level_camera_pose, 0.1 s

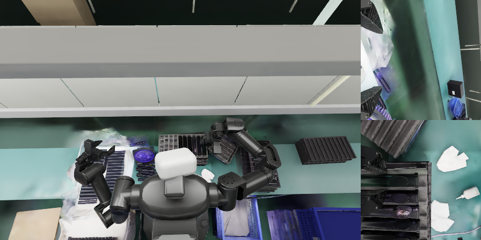R 180 1221 452, -20 98 -2, -98 -20 -2, 30. L -465 1195 456, 29 58 76, 94 -1 -35, 92. Camera 1440, 1 88 47, 100 -1 0
R545805363480598498402480498030 L384799364529558576594499465092

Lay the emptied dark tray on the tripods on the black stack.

R545801363480598499402480499029
